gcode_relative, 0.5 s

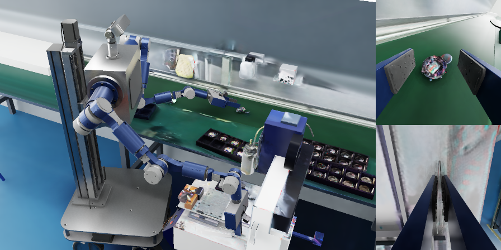R 592 -452 9, 12 -5 -99, -34 -94 1, 6. L 574 415 111, 92 18 -34, 25 -95 17, 61. Camera 496 -1560 1296, -9 82 -56, 99 10 0

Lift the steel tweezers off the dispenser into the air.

T1 G91 G1 X-4.1 Y-7.9 Z24.1 A0.0 B0.0 C0.0 S0.0
T2 G91 G1 X0.0 Y0.0 Z0.0 A0.0 B0.0 C0.0 S59.8
